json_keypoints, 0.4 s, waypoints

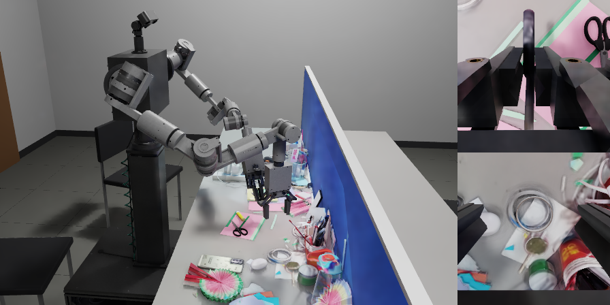R 545 -379 160, 0 1 -100, 89 45 1, 74. L 475 -131 111, 22 -44 -87, -89 -45 0, 10. Camera 504 -1778 917, -9 93 -34, 100 10 0
{"right": {"points": [544.9, -380.1, 279.9, 503.4, -400.3, 159.6, 587.1, -358.1, 160.2]}, "left": {"points": [448.2, -78.1, 214.9, 461.9, -138.1, 110.8, 488.3, -124.6, 110.7]}}

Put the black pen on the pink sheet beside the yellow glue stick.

{"right": {"points": [542.7, -379.2, 278.7, 500.5, -399.5, 158.6, 584.8, -357.4, 158.8]}, "left": {"points": [434.8, -106.0, 187.3, 452.6, -164.1, 83.3, 470.5, -155.1, 83.3]}}
